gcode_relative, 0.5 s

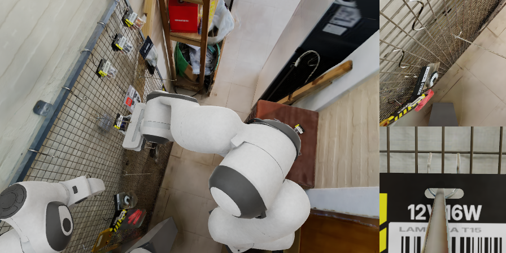R 547 22 423, 60 75 -28, 78 -62 0, 40. L 321 233 501, -2 0 -100, 1 -100 0, 78. Camera 169 -118 1219, 29 -13 -95, -44 -90 -2

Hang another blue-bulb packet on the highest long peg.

T1 G91 G1 X0.5 Y-0.1 Z-0.7 A0.0 B0.0 C0.0 S56.2
